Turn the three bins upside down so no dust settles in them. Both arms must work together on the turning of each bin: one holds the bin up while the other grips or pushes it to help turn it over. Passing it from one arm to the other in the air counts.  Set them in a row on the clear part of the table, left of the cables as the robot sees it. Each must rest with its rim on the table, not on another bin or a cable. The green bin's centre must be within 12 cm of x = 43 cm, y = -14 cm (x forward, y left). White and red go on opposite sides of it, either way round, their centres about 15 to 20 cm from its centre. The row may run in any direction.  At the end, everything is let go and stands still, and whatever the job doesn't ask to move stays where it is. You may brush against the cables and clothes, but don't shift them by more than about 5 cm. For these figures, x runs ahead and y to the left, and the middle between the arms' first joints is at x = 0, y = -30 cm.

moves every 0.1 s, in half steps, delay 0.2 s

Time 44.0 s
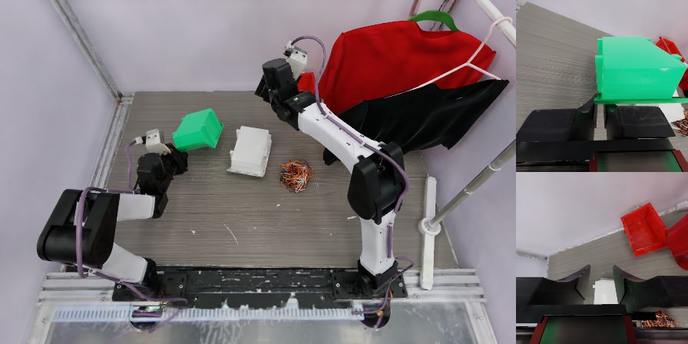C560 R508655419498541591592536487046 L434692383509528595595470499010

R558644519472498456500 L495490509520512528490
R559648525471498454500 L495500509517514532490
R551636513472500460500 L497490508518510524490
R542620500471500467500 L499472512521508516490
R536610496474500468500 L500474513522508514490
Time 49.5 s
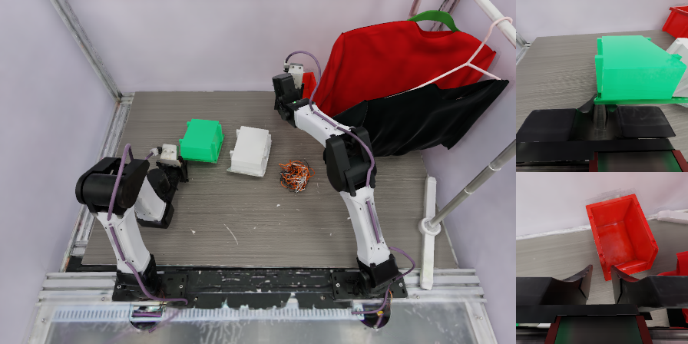C560 R525691441514549586599500484026 L432704386512515598599501487011

R502552514493496499490 L499528489492500502500
R502556513491496500491 L498516477489500501500
R501556511490496498491 L497514461486500502500
R487544502493496499491 L493510444479500503500
R474534492495496498492 L492504433475500503500
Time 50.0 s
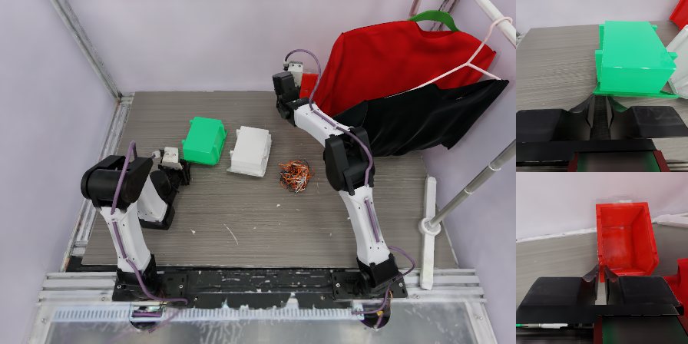C560 R525691442514548587599500484010 L432708383513520597599501487023

R456514477497496499492 L491496440473500504500
R442498468500498500492 L492500446469500504500
R429482459502498499492 L493510452465500506500
R418446455506498508492 L493498454458500505513
R420410454510498517492 L493482459452500506514
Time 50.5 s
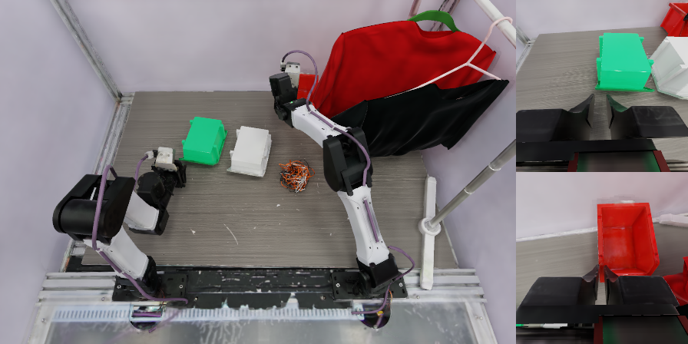C560 R520691440514548587599499485010 L432695377513520597599501487023

R432380460513502527492 L493468468457496490510
R441358466516504532492 L494468474463492474500
R446354471516504537492 L493498468460488459500
R442352472515504540492 L495510467460488450500
R438366468510502544492 L500486473469486446500
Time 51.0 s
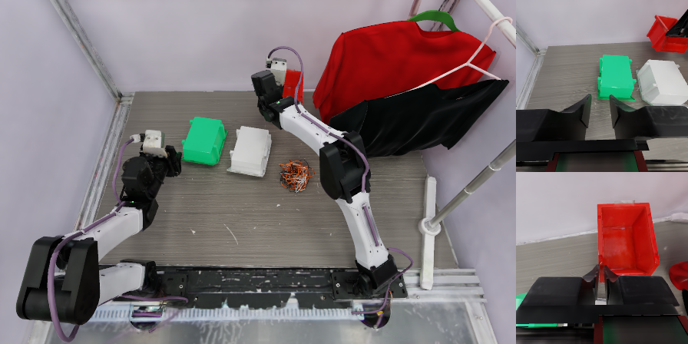C560 R506674433506543590598513487010 L431678376513524596599493489036

R433380463507500548492 L505460482478484442500
R440412458503498552492 L514462489483484442500
R443438456499496554492 L522474491484484439500
R446458457497494557492 L535498494482484440500
R446472457494492556492 L546508498484482439500
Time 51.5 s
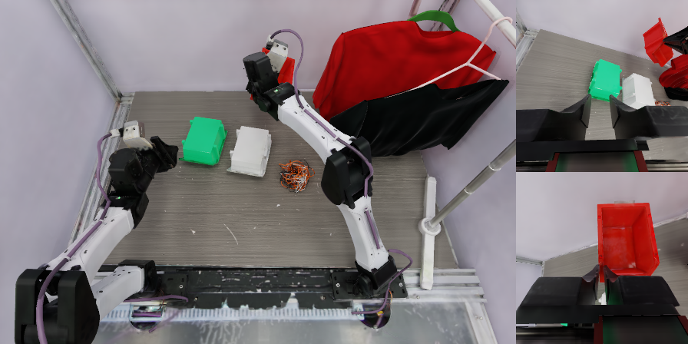C560 R496654428498538593591540486010 L432668374513524596593462497036

R441478460495490558492 L553508503487480440500
R435474462497490559492 L551506509491478440500
R433466461499490563492 L545508514492474442500
R433456461502490564492 L541508516494472441500
R433450463503490565492 L540510514495472443500
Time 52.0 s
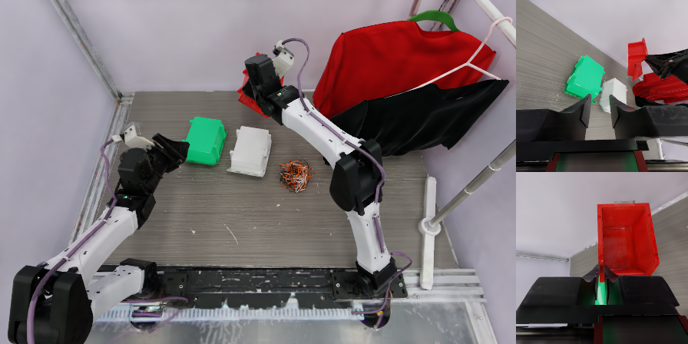C560 R490653421486540591576563484009 L443666375515523596574433504036

R436446464503490565492 L540510514495472443500
R436446464504490567492 L537512513495472443500
R435448462503490565492 L537514513495472443500
R434448461503490565492 L536512514495470443500
R434446461503488565492 L536510516495470443500
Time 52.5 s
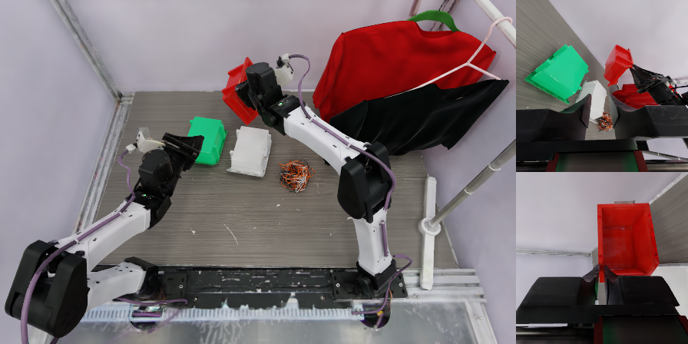C560 R483650414473535590551584483009 L454664377511518598548413510036

R437446462504488567492 L536506518497470444500
R440442462504490567492 L536500520499470443500
R447444468505490557492 L532494529501474455500
R454446473505490547492 L523494533501478466500
R465450477507492537492 L515498535500482478500
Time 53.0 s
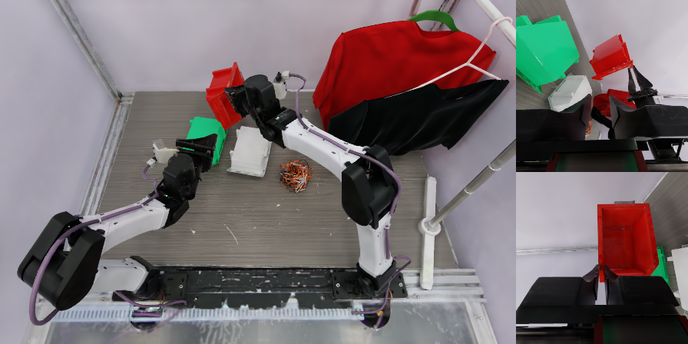C560 R474647408462526589523596481009 L465666379506516598517403515036

R473454482506492530492 L510504531498486486500
R476460483506492526492 L511510523496490491500
R476464483506492522492 L511510519495492494500
R476468483505492520492 L510514517494492496500
R475472481504492518492 L512518516495494498500
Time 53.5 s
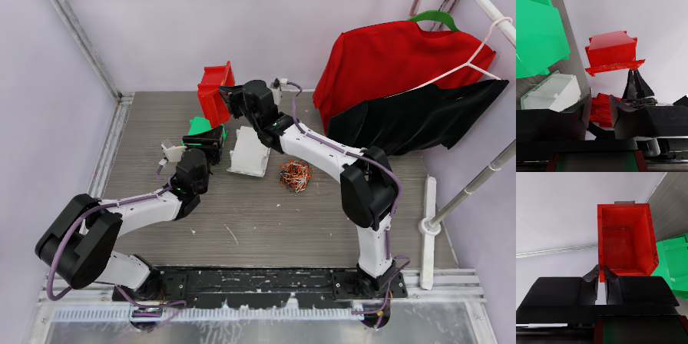C560 R472644407459520589509598482009 L468663384501513599505401513036

R476472483506492517492 L512520516493494499500
R479472484505492515492 L509522514494494501500
R481472485506492513492 L504518509494494501500
R482474486505492511492 L501518506494496501500
R483474488504492509492 L500518504493496503500
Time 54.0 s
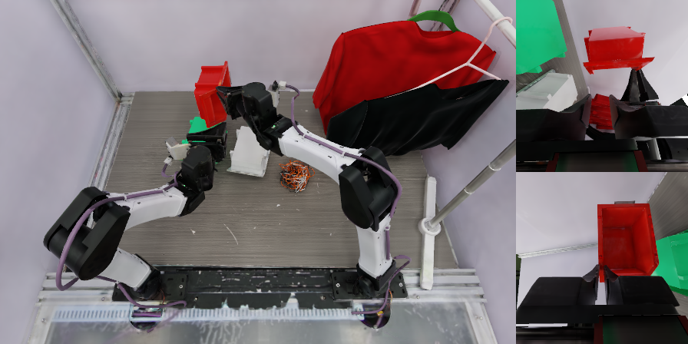C560 R470643406458518589505598482009 L470663386501513599502401513036

R483476488506492508492 L500518504493496503500
R483476488506492508492 L500520504493496503500
R485478487505492506492 L499522503493496503500
R489484490503494505492 L500522500491498504500
R495490494 L499518498493498503500
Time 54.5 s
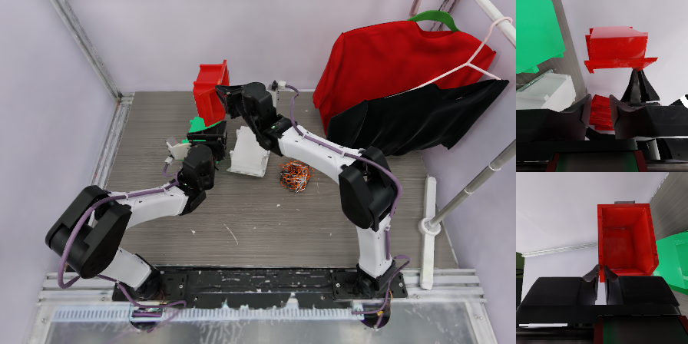C560 R469641405456516588502599483009 L470663387499513599501401513036

L499510498
L499504498
R502504504
R502504504
R501504502
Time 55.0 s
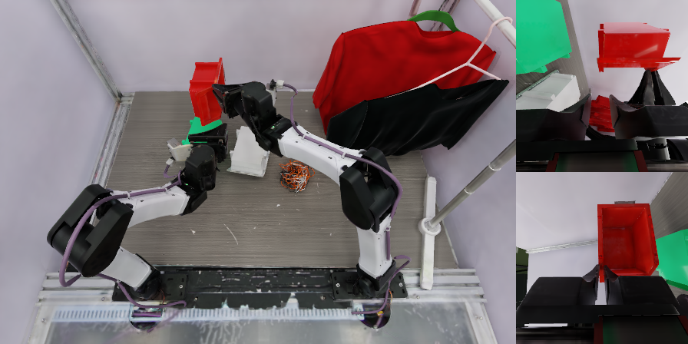C560 R468639404454514588501599484009 L470666387498516599503401517036

R502504504
R501504502
R501504502
R501504502
R501504502
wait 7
L488500521
L479504539
L475504550
L480510541
L491512536
L501510530
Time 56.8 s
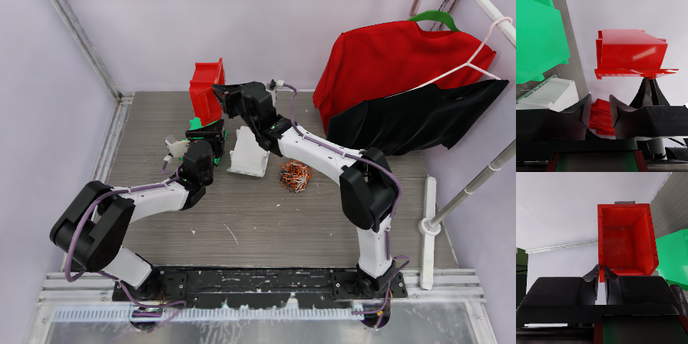C560 R468640404454515587501599484010 L467666392496516599501401516036

L501508535
L498508532
L498508528
L497508526
L497508526
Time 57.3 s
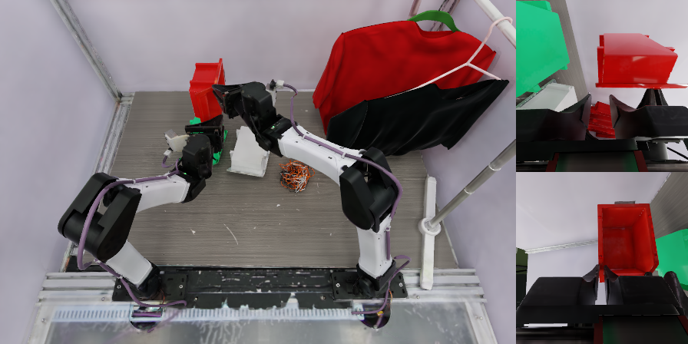C560 R468640404454515587501599484010 L467667397497517599501401517036

L494510525
L496508520
L496508515501502502463
L498506510501502502463
L498506510501502502476
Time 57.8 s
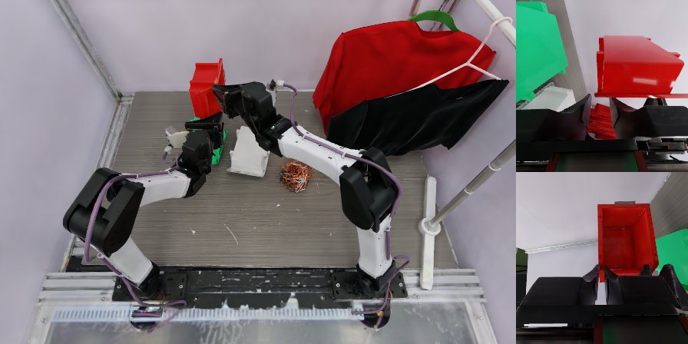C560 R468640404454515587501599484010 L466667399498517599500401517024

L497506508499502503491
L497506508501502502491
L497506508499502503491
L496506506
L495506504
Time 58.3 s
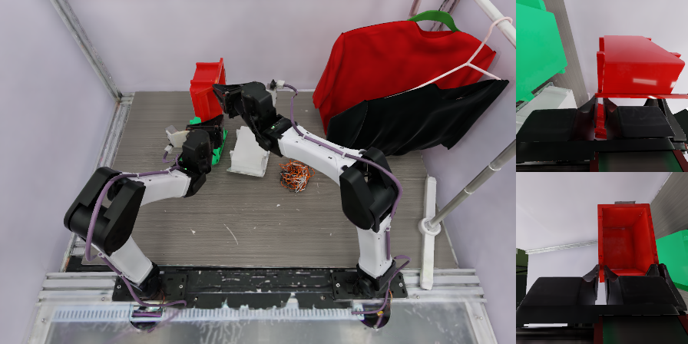C560 R469640405455515588501599484010 L467667400499516599500401516009

R496500497 L495506503
R496500495 L494506501
R496500495 L494506501
R494500496 L494506501
R494500496 L496506500
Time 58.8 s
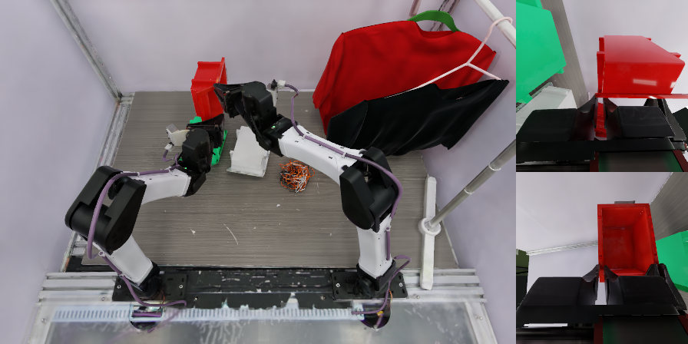C560 R469639405455515588500599484009 L467667400500516599501401516009

R496500495 L496506500
R496500495 L496506500
R496500495 L496506500
R496500495 L496506500
R496500495 L496504500
R496500495 L496506500
R496500497 L496506500
R497500495500498500529 L496504500
R497500493500498500529 L496504500
R498500492502500499525 L497504499
R512500501502506499500 L512488497505502497491
R532494484502512499500 L522476494509506496491
R548490466501514497500 L518476496511506495491
R563486443502514495500 L514476498511504495491
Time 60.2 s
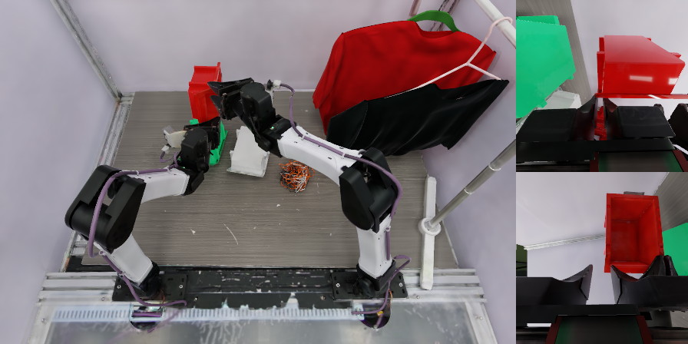C560 R466639402449514585501599484037 L463671401496521598504402521009

R567476432504512494500 L514478498508504494491
R569478431505512493500 L512486497505504496491
R569508440507508479500 L492496497503504505491
R564540449508504465500 L472502498502504513491
R560566460506500453540 L443510497502506528491
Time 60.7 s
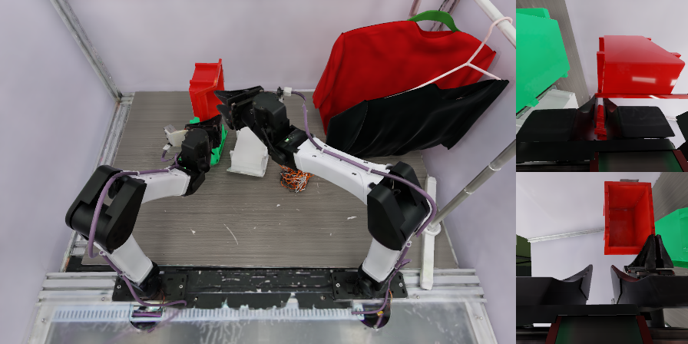C560 R474633386446513583502599486037 L465668401498517599502401517009

R554580465507496446540 L417518493503508539491
R546574480504500454540 L424512494503506534491
R544572485503500456513 L426500494506510535491
R544570490502502459509 L433490490508516539491
R542564495499506465500 L447490488507516532491
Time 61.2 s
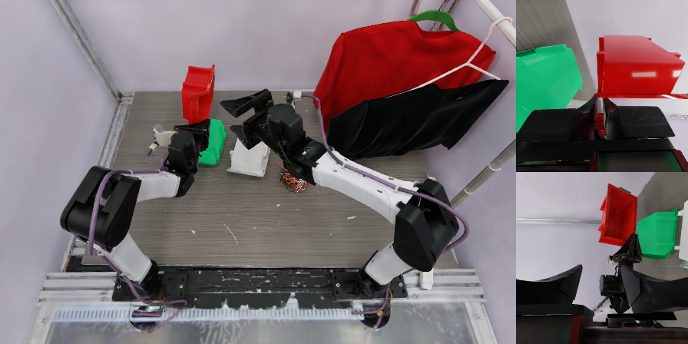C560 R479638377442519579522597494088 L453674401496518598520404518009

R543562493501506464500 L433496490507514537491
R545562492501504464500 L431500491506514539491
R544562494500506469500 L447502488505514533491
R545564492501506466500 L435502489505512538491
R547566491502506463500 L434498487507516541491
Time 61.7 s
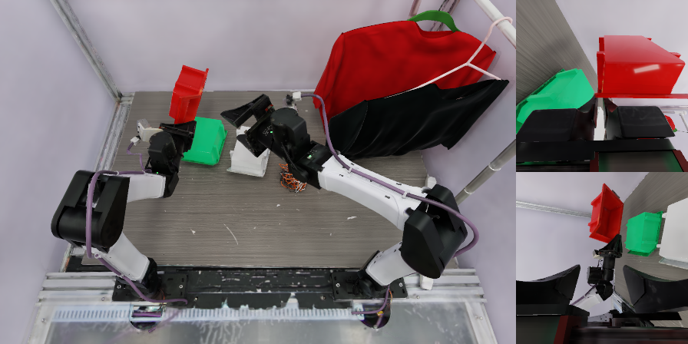C560 R481642372439525576536593499088 L439676401499517599541410516009

R545562496500506467500 L448494489508516534491
R548562494501506464500 L435498489507514537491
R548564493502504463500 L437500488508516540491
R544564494501506466500 L449502487505516533491
R547566491501506464500 L437508488505514538491
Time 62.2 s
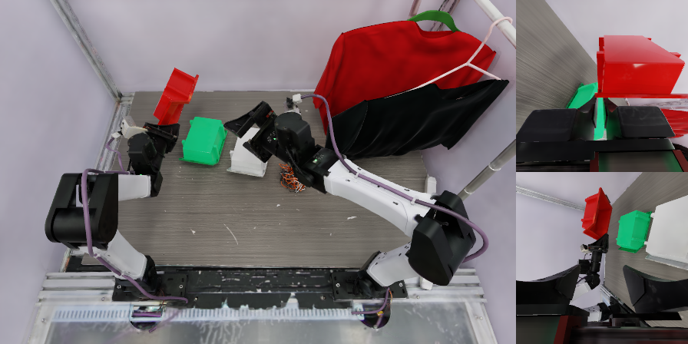C560 R484646368439529573547588504088 L428677401502515599559420511009

R548566490501506462500 L437516488504516540491
R547562495500506467500 L452516488503514534491
R547564491501506464500 L439522489500514538491
R545568487501504462500 L438526490499516540491
R544566490501506464500 L449522491500516533491
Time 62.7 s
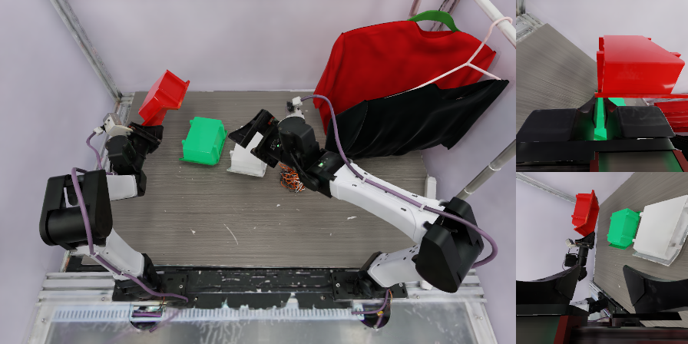C560 R487650364439535571557582509088 L414678400503512599575434506009

R545568487500504462500 L436520496502514537491
R546568485501502462500 L436512500504516540491
R543564488501504466500 L448502503506516535491
R545568483501502462500 L439508503506514539491
R547568482502502459500 L443516501505516542491
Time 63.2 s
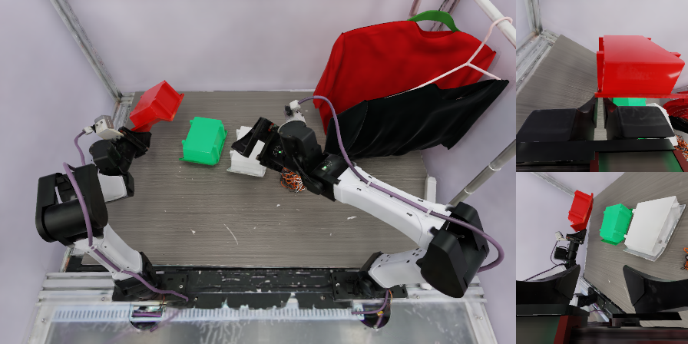C560 R490654360440541569566573515088 L401683398505514599588452502009

R551572477503500456500 L450534502506518548491
R555576476504500454500 L455546499505516551491
R558578477505500451500 L475558499506518553491
R558578478505502451500 L487562502506518555491
R559578480507502450500 L492562502507516548491
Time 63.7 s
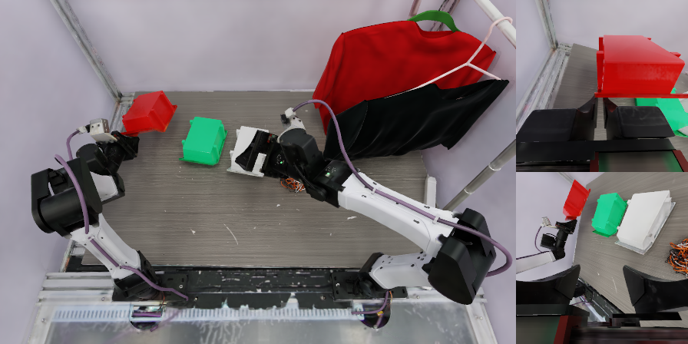C560 R493659354440547565575562523088 L392691398509516598597476495009

R562578481507502450500 L493564499507512537491
R557566490506506457500 L495550498505508524491
R552554502503510465500 L496536497505506515491
R545544510503514474500 L498524496505504506507
R542542513502516477500 L499528494
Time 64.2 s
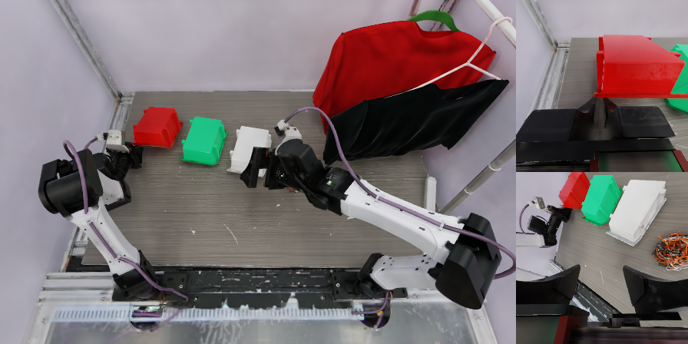C560 R496665348443554562581549532088 L391703398512515598599498488009

R540538514501516479500 L499532494
R539538512502516481500 L499536494
R535534512500514482500 L500540491494502496500
R528524511500512487500 L498542492491502495500
R517510512503510492500 L498538492491502495514
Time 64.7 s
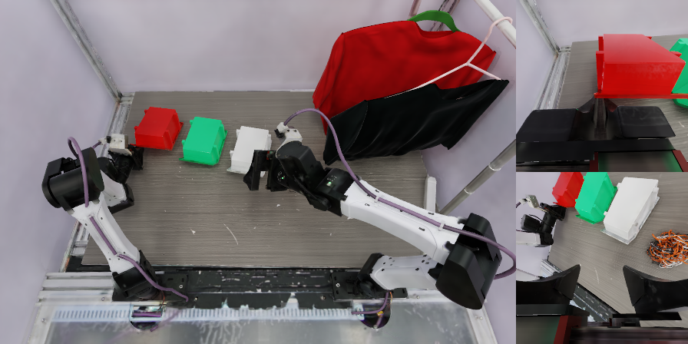C560 R499669348448558563585544530088 L391705399512511599599502488010

R510502511503508496500 L498536492491502495508
R503500507 L497530490491500495512
L497520488493500495500
L494516474489500496500
L492516460485500496500
